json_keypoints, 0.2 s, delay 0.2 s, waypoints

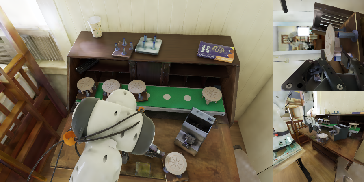R 290 -307 64, -46 -88 -11, 6 10 -99, 40. Camera -18 -202 947, 64 -1 -77, -6 -100 -4
{"arm": {"points": [344.8, -200.6, 77.6, 288.4, -309.4, 94.1, 291.8, -303.7, 34.7]}}

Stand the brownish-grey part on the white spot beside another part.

{"arm": {"points": [333.4, -216.3, 75.7, 277.3, -325.6, 89.7, 280.9, -318.5, 30.0]}}
